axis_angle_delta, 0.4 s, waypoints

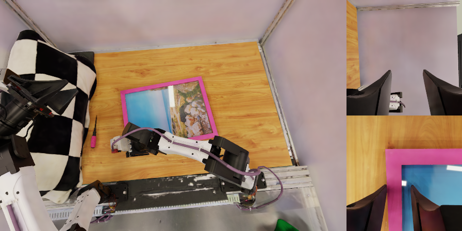R 182 151 32, -5 59 -80, 99 11 2, 33. L 291 248 447, 75 -67 -3, 0 -3 100, 44. Camera 59 -8 844, 32 -2 -95, -8 -100 -1

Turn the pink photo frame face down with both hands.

right position: -0.6 -0.7 -0.7; rotation: -0.71 0.68 0.16 2.1; gripper: 0.0
left position: 0.0 0.0 0.0; gripper: 4.4
